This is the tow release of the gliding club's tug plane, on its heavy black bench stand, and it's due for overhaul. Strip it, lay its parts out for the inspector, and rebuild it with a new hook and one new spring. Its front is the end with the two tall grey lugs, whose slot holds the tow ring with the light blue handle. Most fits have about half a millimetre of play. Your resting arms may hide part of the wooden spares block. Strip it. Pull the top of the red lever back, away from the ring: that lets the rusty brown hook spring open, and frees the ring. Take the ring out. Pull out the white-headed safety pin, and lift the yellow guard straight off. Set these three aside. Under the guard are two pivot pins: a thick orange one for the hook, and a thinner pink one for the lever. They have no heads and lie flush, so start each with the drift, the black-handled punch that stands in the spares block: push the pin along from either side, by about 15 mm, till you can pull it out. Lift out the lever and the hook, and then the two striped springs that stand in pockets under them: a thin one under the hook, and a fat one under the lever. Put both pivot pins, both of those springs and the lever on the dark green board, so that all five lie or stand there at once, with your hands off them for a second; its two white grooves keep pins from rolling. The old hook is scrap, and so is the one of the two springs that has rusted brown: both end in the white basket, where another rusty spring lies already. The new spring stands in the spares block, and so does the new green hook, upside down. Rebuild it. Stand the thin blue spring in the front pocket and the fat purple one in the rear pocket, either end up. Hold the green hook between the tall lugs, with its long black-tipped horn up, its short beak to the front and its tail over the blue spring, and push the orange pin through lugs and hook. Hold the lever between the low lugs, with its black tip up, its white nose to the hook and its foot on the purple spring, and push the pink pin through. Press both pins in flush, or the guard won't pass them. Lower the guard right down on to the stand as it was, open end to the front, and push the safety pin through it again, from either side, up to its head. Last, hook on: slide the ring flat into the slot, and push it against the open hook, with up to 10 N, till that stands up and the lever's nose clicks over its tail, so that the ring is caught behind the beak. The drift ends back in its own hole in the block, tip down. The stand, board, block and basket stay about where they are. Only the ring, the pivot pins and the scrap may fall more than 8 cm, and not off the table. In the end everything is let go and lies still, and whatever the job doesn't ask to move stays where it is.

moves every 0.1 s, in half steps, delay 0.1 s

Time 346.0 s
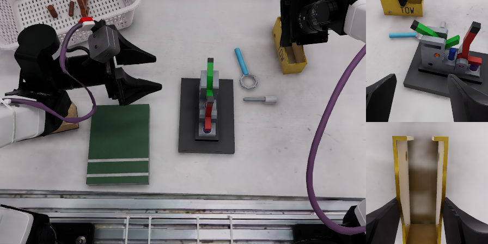C569 R561667364491585551598500518045 L487641327598500522522495403060

R500498500500500500486
R500498500500500500486
R491468494
R482438488
R467404473502500502490
R456374463503502505490
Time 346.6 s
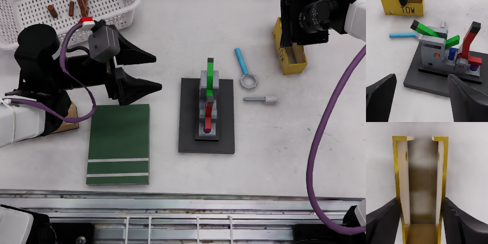C569 R561666363491586550598500517045 L487641327598500522522495403060

R437356447505504507490
R427348437507506507490
R423364424505510507490
R424382411500512508490
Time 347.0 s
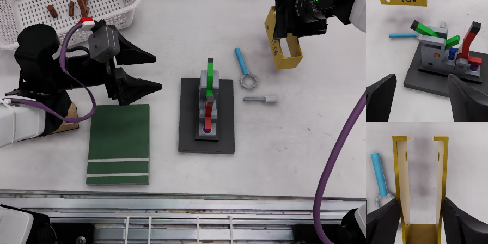C569 R551649358487585551598504518045 L487641327598500522522495403060

R425396406498516508490
R425400404498516508490
R434408413499516506490
R444416422501516506490
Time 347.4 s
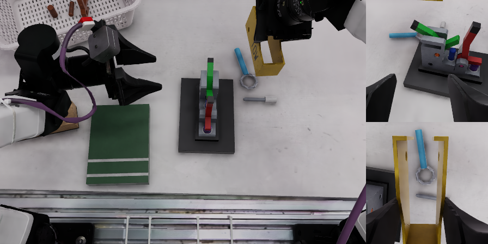C569 R536636345484585550598509515045 L487641327598500522522495403060

R455426430501518506490
R457436430501518504490
R453440429503516505490
R452440431505516505490
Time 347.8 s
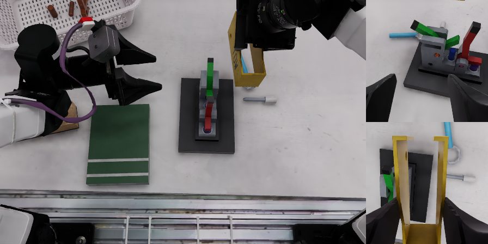C569 R526629335484586549599513511045 L487641327598500522522495403060

R454454432505516507490
R461464439507516507490
R473472452507514505490
R485488464507512504490
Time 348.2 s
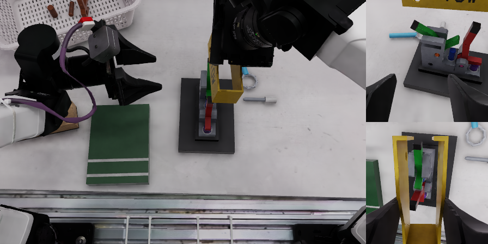C569 R515626326482585549598516508045 L487641327598500522522495403060

R495504475506512501490
R502514480504510499490
R500506488506508499490
R499500496510506502490
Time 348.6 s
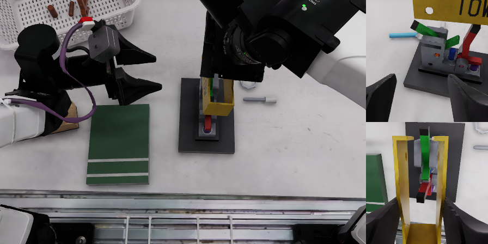C569 R513629321484586548599516504045 L487641327598500522522495403060

R500498500512504502490
R502500500510504502490
R502498500510502502490
R502494502512502502490
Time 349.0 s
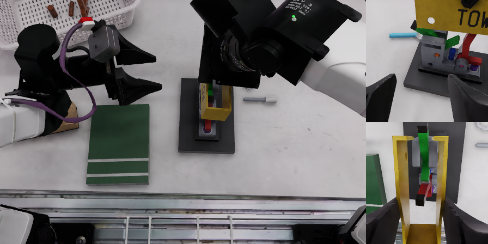C569 R512633321484587548599516502045 L487641327598500522522495403060

R502498500512502502490
R502492500512502500490
R502484500512502502490
R502478500512500502490
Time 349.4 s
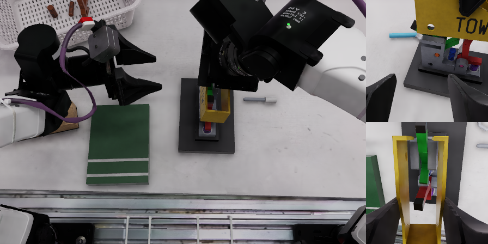C569 R512635321484586548599516502045 L487641327598500522522495403060

R504478501510502502490
R506480499510502500490
R506480499508500500490
R506482499508500500490
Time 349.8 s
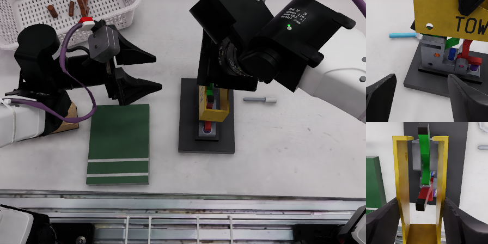C569 R512634321484585549599517502045 L487641327598500522522495403060

R504488499
hold
R500504500
R500506500
